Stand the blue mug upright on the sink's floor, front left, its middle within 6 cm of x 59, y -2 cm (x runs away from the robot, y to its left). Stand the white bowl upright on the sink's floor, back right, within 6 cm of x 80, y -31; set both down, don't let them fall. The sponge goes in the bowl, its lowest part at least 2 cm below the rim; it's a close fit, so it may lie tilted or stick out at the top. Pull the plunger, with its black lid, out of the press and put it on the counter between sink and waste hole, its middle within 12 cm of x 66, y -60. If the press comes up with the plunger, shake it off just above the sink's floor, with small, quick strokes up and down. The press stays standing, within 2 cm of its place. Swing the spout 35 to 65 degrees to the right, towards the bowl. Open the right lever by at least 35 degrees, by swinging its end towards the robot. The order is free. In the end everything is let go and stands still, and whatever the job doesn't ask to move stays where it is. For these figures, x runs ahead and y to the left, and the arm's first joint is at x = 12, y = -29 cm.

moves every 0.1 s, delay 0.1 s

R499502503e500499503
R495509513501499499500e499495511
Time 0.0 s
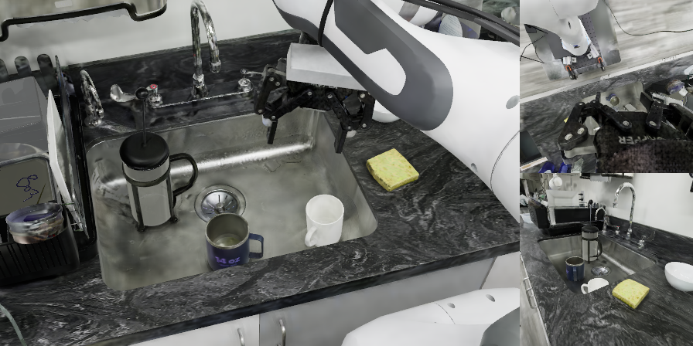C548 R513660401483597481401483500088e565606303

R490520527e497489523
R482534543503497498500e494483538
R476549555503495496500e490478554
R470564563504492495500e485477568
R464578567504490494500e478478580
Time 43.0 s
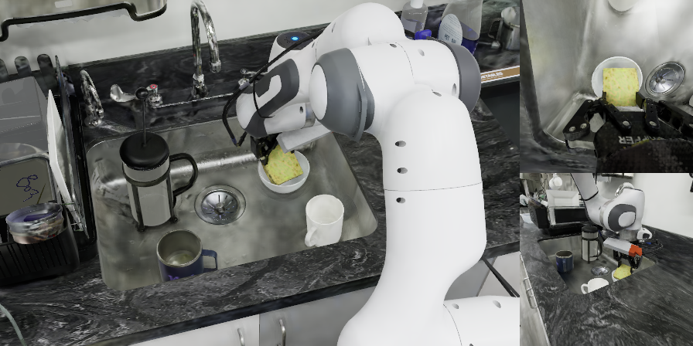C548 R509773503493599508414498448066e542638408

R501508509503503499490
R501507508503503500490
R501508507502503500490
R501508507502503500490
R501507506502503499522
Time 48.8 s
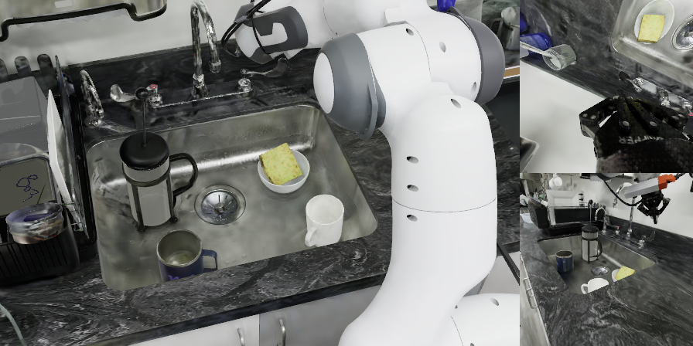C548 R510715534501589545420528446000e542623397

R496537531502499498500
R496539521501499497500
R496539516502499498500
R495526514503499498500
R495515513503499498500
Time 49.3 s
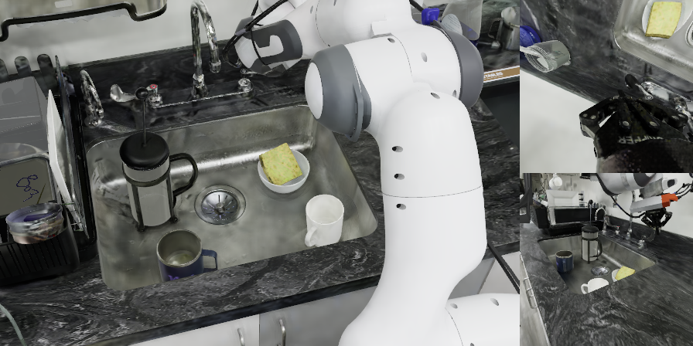C548 R510730540501590544420527446000e540632405

R497506502503499498500
R500502492504499498500
R499501481503499498500
R499502469
R495499462
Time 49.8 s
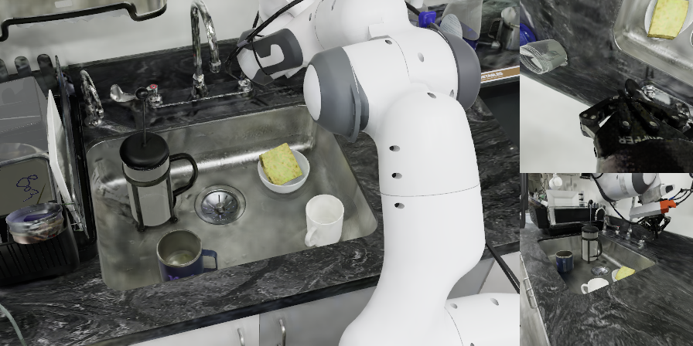C548 R510732539501589546421529445000e540632404

R492499457
R489499456
R487499458
R485499461
R484500464
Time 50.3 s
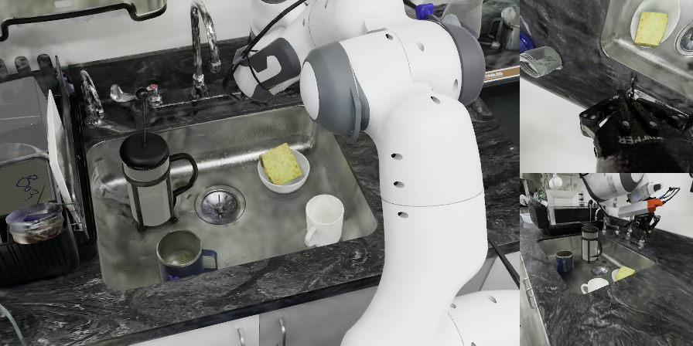C548 R505731529501589546422529445000e538626399

R489501471
R495503479
R506493485
R515483488
R516467484500501499540
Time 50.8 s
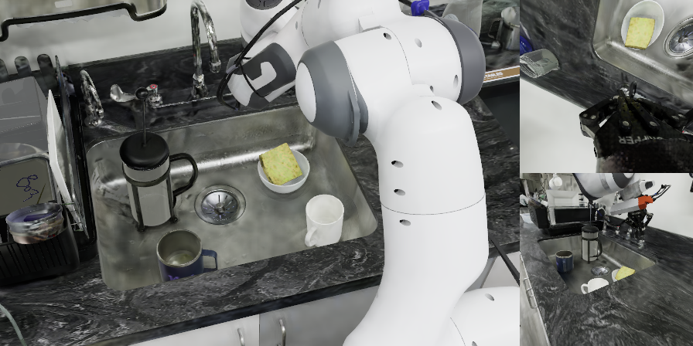C548 R502729524501588547421530446000e537622395

R516452481500501499540
R511440473500500499540
R505434467499499499533
R501433462498499499524
R500433460498498500515
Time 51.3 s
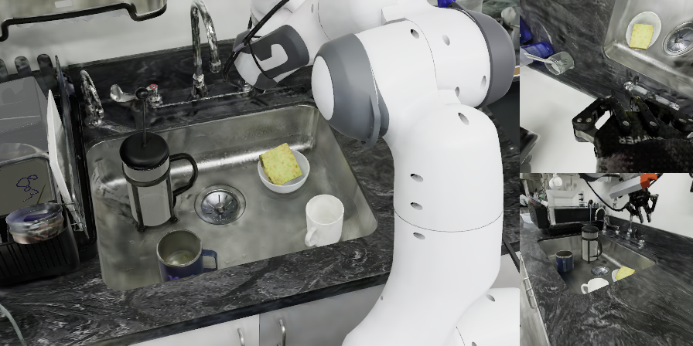C548 R507709519503587548420531448038e541612384

R500435460498498500507
R501436461
R502457470
R501477479
R500494487
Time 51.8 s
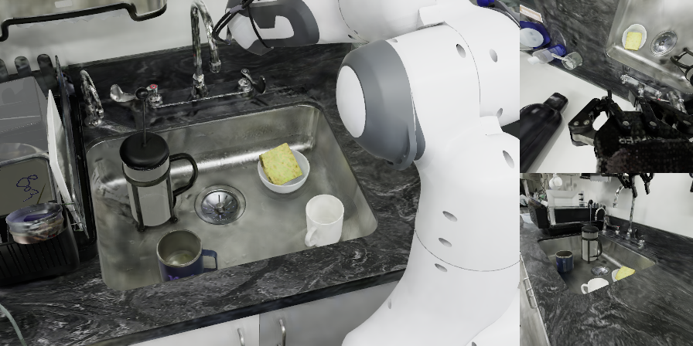C548 R507687510502588548420530448045e545604371

R500504493
R499505495
R499502497
R498499499
R499497500
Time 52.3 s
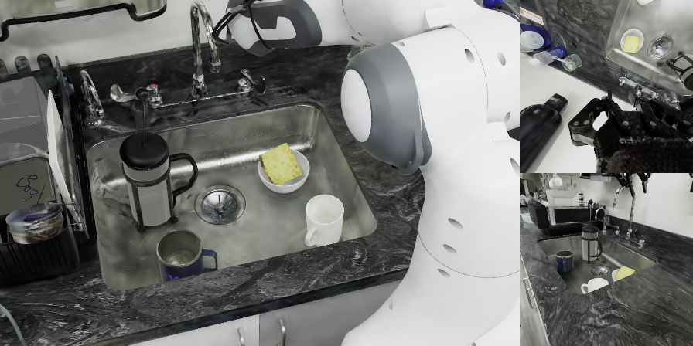C548 R507688507502588547421530446045e545603369

R499497501
R500497501
R500497501
R500498501
hold
hold
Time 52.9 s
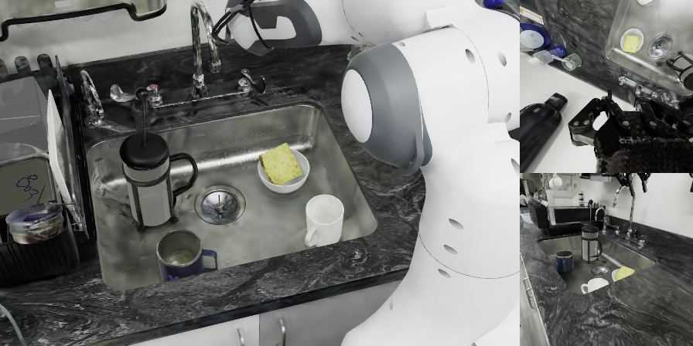C548 R507687507502588547421530446045e545603368

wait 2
R492497497499501502500e499500499
R472491487498502509500e498497492
R448482473496503517500e497494483
R431475461495504523500e498492476
R429472455494504524500e499491472
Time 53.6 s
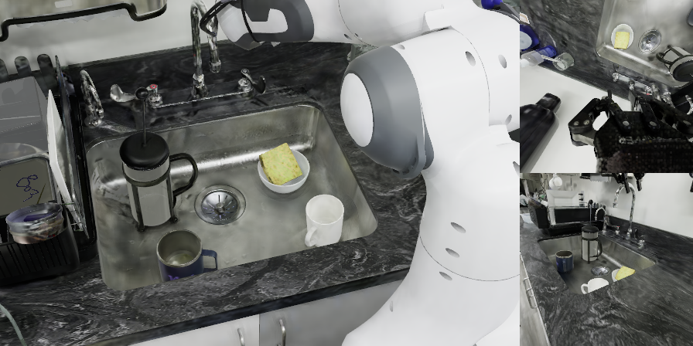C548 R494684502490589544416516448045e545602366

R447478460495503518500e502492475
R475489473497503510500e503495482
R496499486498503505500
R506505494499503502500
R507506497
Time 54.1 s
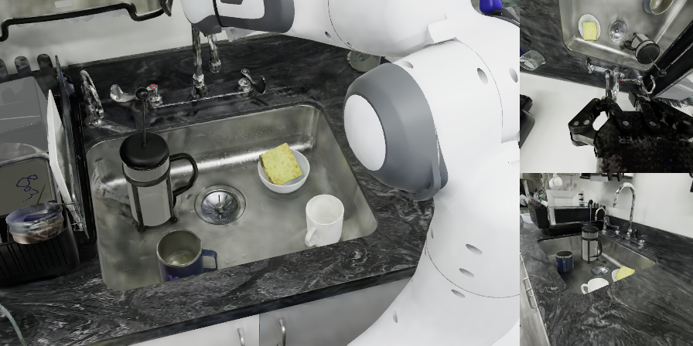C548 R480676493476588540415501448045e544600360

R506505498
R504504498
R503503498
R501501498
hold
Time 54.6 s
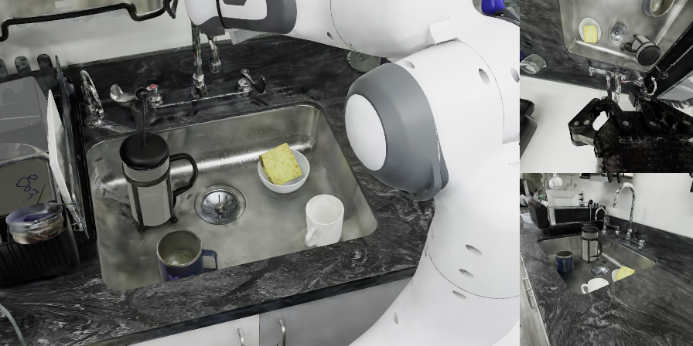C548 R481678492477589540414500449045e545600360

hold
R499499502
R499500502
R500501502
hold
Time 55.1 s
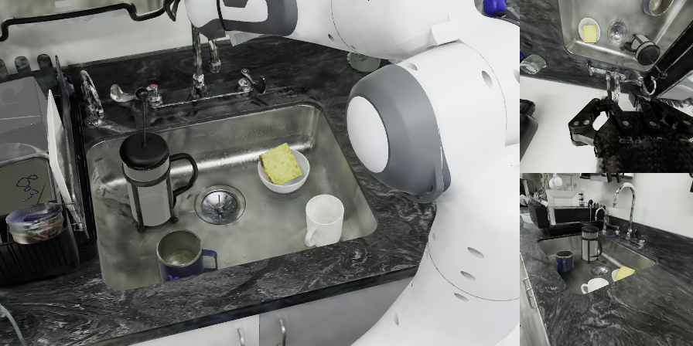C548 R481678492476588540414500450045e545600360

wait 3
R496510506
R493519511
R490528516
R487535519
R485537521
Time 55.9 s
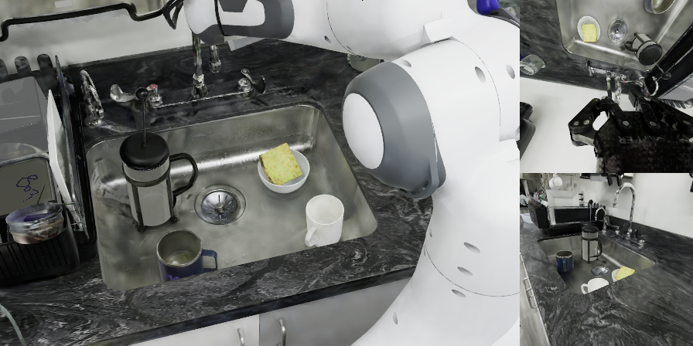C548 R480682493476588541413500450045e544601362

R484536523500499500500
R487524519
R490512516
R503503518500493500500
R515498522500488500500
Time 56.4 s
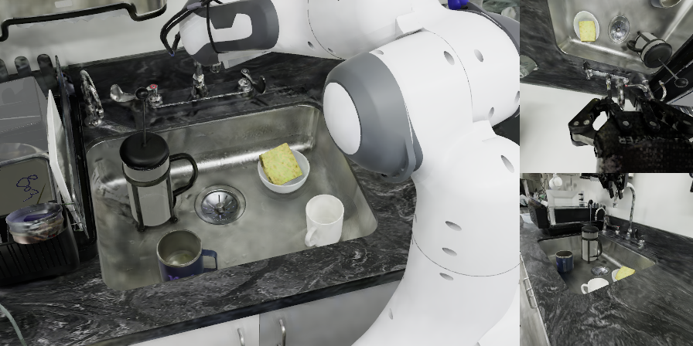C548 R478693497476588541414500450045e541604368

R525497529500483500500
R531499533499480499500
R529500537499478499500
R526500541499478499500
R521500545500477500500
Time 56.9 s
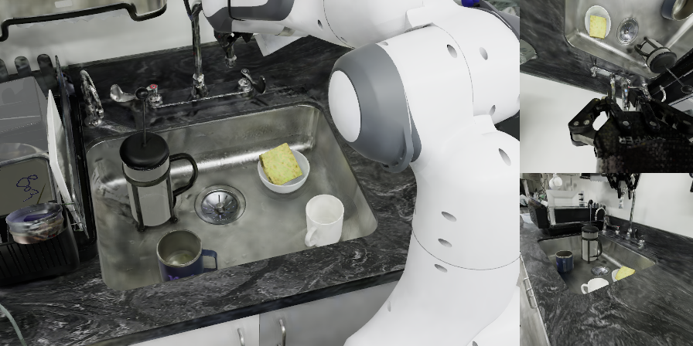C548 R488692504470588536424500435045e543605372

R517500548500477500500
R512500551500477501500
R509500554500477501500
R503500543500483502500
R498500533500489502500
